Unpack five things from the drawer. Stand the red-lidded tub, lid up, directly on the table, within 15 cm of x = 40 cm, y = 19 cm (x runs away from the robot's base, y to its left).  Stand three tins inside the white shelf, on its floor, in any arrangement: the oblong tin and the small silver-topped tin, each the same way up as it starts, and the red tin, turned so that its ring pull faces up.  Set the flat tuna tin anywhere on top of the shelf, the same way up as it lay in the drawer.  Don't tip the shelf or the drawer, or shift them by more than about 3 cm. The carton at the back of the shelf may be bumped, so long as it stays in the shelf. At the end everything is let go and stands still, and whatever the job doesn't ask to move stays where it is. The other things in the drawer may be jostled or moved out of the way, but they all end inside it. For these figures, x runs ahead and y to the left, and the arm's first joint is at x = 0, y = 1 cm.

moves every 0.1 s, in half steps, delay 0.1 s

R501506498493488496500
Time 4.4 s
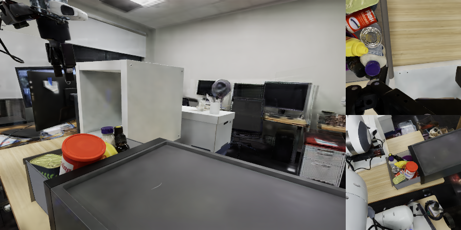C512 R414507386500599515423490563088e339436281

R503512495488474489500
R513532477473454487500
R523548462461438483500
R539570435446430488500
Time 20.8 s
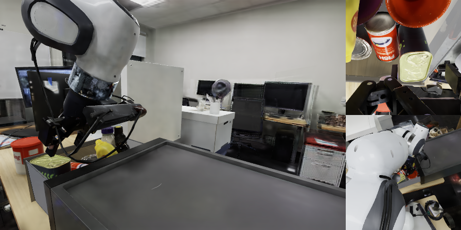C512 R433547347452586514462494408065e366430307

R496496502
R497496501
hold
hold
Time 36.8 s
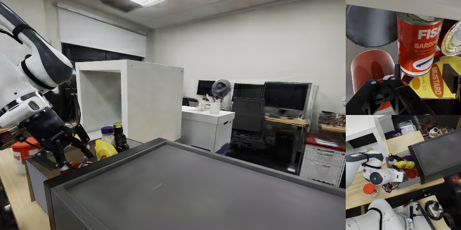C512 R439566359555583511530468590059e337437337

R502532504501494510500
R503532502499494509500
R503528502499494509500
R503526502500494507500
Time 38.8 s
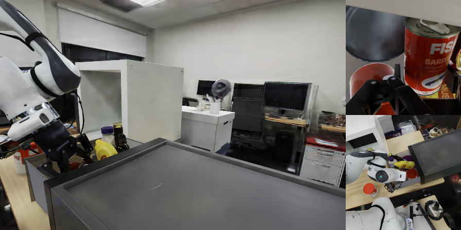C512 R439572359549586514529469590059e345437340

R498498499500500500460
R498500499500500500460
R497502493500500500460
R498502496500500500460
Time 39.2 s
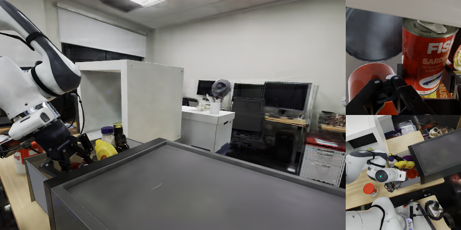C512 R440572360549586514529469590053e345436340

R498502496500500500460
R498502496
R498502496
R498502496
R498502496
R494490491
R490478486
R487464487
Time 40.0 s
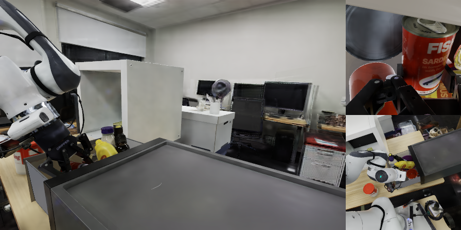C512 R439571358550586514530469590053e345436337

R487456491
R491448496
R495442504
R501434510
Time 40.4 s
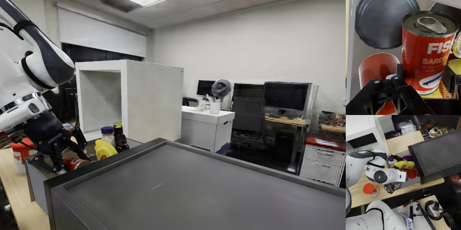C512 R437564356550586513530469590053e345432326

R504426512
R509414516
R512402518
R514408522
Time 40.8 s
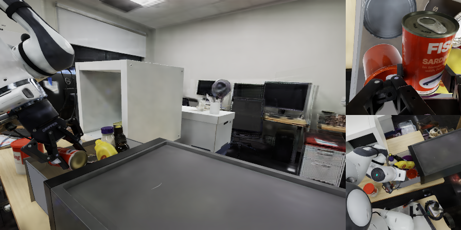C512 R435556354548587512531471591053e349430314

R516414523505496496490
R514434522506496494490
R511450519506498494490
R511462517503498495490
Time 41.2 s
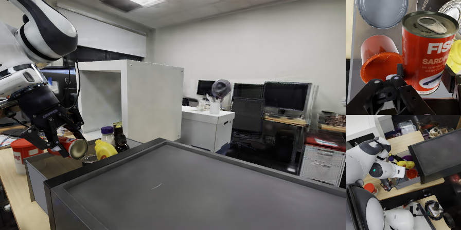C512 R436550355548587512530471591053e350429308

R511468517
R511468517
R512470518503498495490
R512472515505498496490
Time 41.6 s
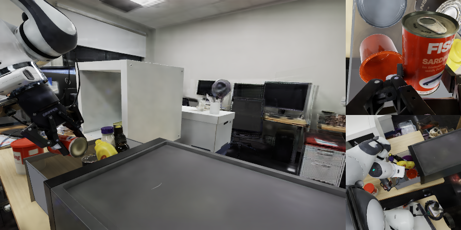C512 R436548356548587513530471591053e350429307

R509478508
R506486502
R503494499
hold
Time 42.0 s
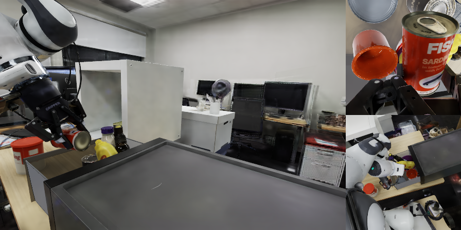C512 R438545357549586515529468590053e349429306

R497506501
R497506501
R498506499
R498506499
R498506499
R498506499
R498506499
R498506499
R498506499
R497506501
hold
